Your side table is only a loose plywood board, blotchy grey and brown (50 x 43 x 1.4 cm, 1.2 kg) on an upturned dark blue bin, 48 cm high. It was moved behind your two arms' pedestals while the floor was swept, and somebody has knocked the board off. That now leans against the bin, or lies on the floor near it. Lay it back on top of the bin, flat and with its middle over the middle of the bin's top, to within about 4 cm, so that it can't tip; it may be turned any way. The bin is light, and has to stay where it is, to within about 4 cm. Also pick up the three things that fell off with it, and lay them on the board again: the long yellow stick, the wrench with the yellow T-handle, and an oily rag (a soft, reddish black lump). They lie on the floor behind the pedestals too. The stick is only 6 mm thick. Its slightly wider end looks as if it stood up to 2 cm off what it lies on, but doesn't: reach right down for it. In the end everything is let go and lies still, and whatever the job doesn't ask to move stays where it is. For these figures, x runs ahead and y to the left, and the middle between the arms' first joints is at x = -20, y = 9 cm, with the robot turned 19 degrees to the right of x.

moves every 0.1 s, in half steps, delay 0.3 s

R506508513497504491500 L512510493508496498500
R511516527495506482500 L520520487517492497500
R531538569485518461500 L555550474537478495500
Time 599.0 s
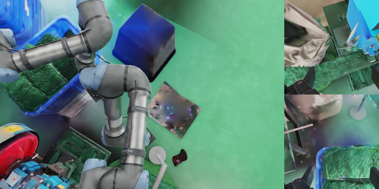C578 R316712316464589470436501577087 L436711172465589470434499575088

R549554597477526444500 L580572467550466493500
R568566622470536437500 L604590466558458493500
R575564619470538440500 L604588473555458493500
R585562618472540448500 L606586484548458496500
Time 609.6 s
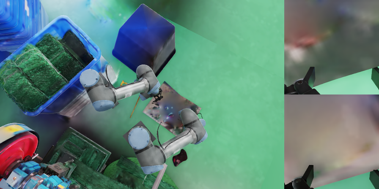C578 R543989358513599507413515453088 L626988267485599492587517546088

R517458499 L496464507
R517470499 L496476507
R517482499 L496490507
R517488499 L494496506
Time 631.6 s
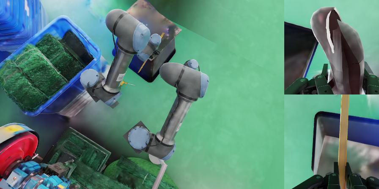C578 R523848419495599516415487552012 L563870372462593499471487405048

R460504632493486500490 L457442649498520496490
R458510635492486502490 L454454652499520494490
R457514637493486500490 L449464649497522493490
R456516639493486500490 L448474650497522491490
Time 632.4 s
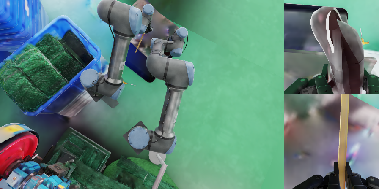C578 R509848468493600507407491536012 L547850426470595506446488416048

R455534626495488497490 L442530632501522481490
R463546596495490497490 L451548599503518485490
R470554574498492496490 L462556576502514489490
R485554538 L478560536502508494490
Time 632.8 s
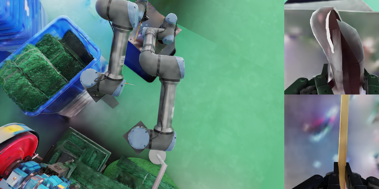C578 R501852493494600503404493528012 L537850454481598510434495425048

R490548522 L487552523501504496490
R497534505 L495538504
R496524502 L496524502
R497512501 L498512499
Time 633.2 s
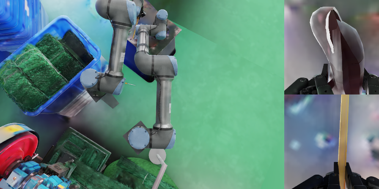C578 R497859505496600501403495523012 L531858466488598513428500430048

R497506501 L498510499
R499504502 L499508497
R498504499 L499508497
R498504499 L499506497
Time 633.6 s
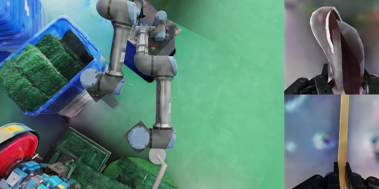C578 R497864506496600501403495523012 L530862467489598513428501431048

L498506499
L498504499
hold
hold
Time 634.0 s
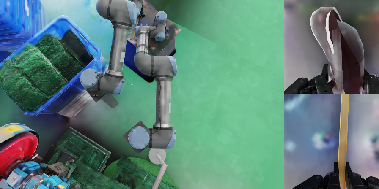C578 R496864506496600501403496523012 L530863467489599513428501431048

hold
R500500500500500500523 L501500498500500500540
R500498500500500500523 L501498498500500500540
R500496500500500500523 L501496498500500500540
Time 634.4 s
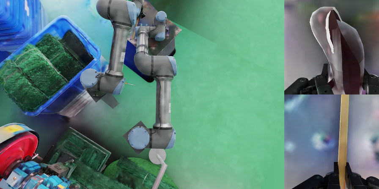C578 R496864506496600501403496523012 L530863467489599513428501431048

R500494500500500500513 L502492501500500500531
R502478501 L503476499500500500519
R503464502 L504460501500500500505
R503434502 L508430496
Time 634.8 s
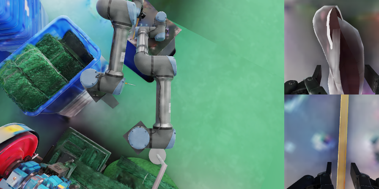C578 R496864506496600501403496523033 L530864466489599513428500431069

R506416502 L512414493
R479408467496510502500 L513394487
R453418430491522506500 L514388490
R425448393489532509500 L517388475502502501500
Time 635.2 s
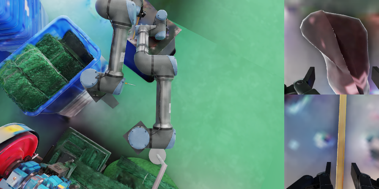C578 R496857505496600500403496523035 L531857466489599512428500431088

R423474381489536512500 L522394464502502504500
R425498371489538512500 L523420451504502505500
R428504370489538512500 L521444454503502507500
R434516368491538513500 L519470450503502507500
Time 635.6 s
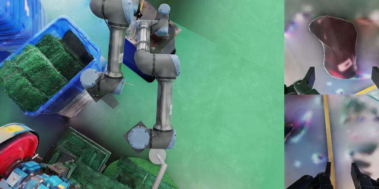C578 R488846492491600496407494537035 L533838462488599512427500431088

R440524366490538515500 L519476450503502507500
R451540367491538518500 L518484444504502505500
R459550370491538518500 L516488446503504507500
R469566374491538518507 L516492443503504507500
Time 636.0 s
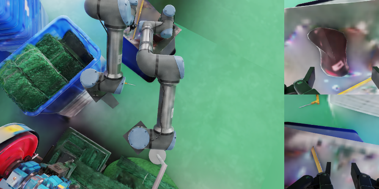C578 R475848467482598492420490559035 L537830453485598514426498432088

R472578376491538518507 L518494444503504507500
R479594383491538518507 L517496442503504507500
R481600391492538516500 L516496443503504507500
R486612402489536512500 L515498441504504508500
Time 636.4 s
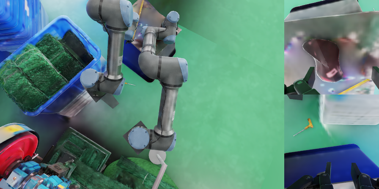C578 R468856446471595492435486575035 L539829444482597515425496434088

R489618409489536509500 L517498442506504506500
R494628419491534506500 L517500442506504506500
R495632425491534503500 L516500443504504505500
R494638433493530500500 L513500444502502504500
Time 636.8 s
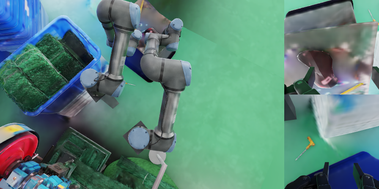C578 R464874426459591494456486589041 L542830433478596517424494435088

R495638439492530497500 L512500446502502504500
R496642445493530496500 L509500446502504501500
R498642448493530493500 L508500448
R499646454494528494500 L504500450499504497500
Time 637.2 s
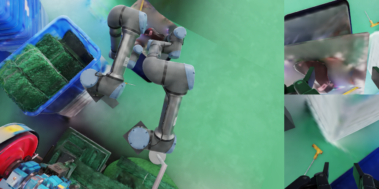C578 R463898411456590498476491597041 L545831422475595520423493437088

R498646456496528492500 L502500453499504497500
R500648460496528492500 L498500456497504493500
R499646461495528489500 L495500456497504491500
R500648464494528491500 L493500457495502489500
